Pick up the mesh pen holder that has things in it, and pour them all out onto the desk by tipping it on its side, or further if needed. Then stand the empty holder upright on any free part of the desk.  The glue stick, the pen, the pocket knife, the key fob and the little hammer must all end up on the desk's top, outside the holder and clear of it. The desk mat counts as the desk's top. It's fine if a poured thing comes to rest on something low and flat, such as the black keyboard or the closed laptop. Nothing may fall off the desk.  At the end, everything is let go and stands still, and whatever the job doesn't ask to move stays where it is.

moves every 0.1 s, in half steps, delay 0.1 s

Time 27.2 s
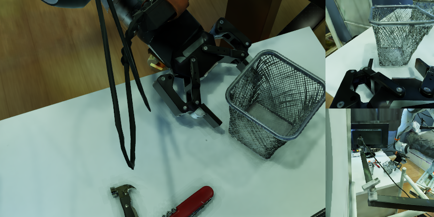C562 R527635322569538439433501426089e510493369

R446420544508540508500
R459402535510548508500
R471388525514552510500
R479380521516552511500
R489404516514538508500
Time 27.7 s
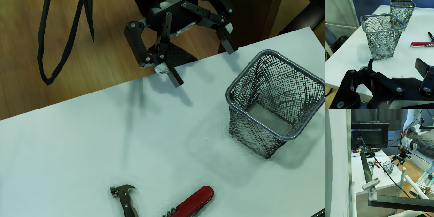C562 R517626329553542426418501442089e512483378

R500432512510522504500
R504462508508512502500
R502486504508508500500
R500500502508506500500
R498502500508504500500
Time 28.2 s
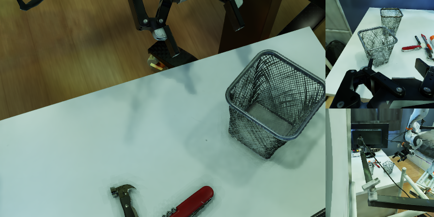C562 R516614331540546421411500455089e523469388

hold
R498496498
R496494498
R498496500
hold
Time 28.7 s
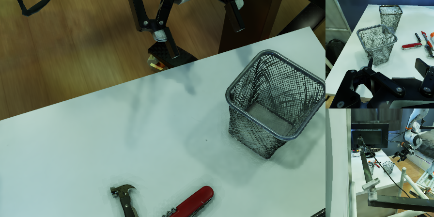C562 R516614330539549422410501456089e524469388

hold
hold
hold
hold
hold
